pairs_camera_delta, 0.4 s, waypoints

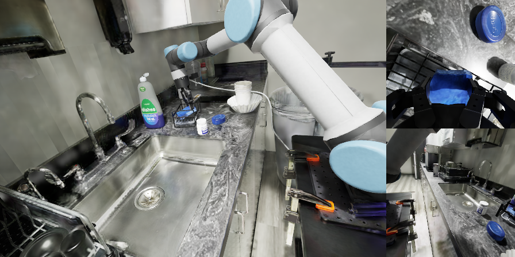R -14 -112 978, 31 91 27, 26 20 -94, 54. Camera 574, -15 -88 -46

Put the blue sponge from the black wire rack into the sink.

position x=+3 y=-4 z=+4 rotation rx=-0.3 ry=-1.8 rz=-0.9 grip=-40
